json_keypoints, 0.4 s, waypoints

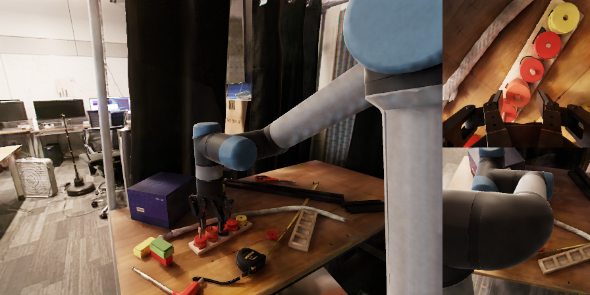R 497 126 59, 0 0 -100, -84 -54 0, 46. Camera -8 447 444, 79 -57 -24, -59 -81 -3
{"arm": {"points": [497.6, 126.0, 179.0, 525.1, 143.7, 58.9, 469.7, 107.9, 59.1]}}

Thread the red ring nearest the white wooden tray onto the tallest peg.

{"arm": {"points": [484.6, 102.5, 206.3, 500.1, 131.3, 86.2, 468.5, 73.3, 86.4]}}
